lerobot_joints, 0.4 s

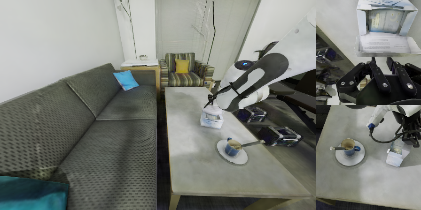R joints 23 90 -28 -67 23 178 31, 774 -18 152, 47 -25 -85, 46 89 -1, 33. Camera 266 471 521, 83 -13 -54, -17 -99 -2
{"j1.pos": 22.6, "j2.pos": 89.8, "j3.pos": -28.4, "j4.pos": -66.6, "j5.pos": 23.0, "j6.pos": 177.6, "j7.pos": 30.8, "grip.pos": 38}

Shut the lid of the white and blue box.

{"j1.pos": 28.6, "j2.pos": 91.1, "j3.pos": -27.9, "j4.pos": -74.3, "j5.pos": 25.9, "j6.pos": 185.9, "j7.pos": 33.0, "grip.pos": 38}
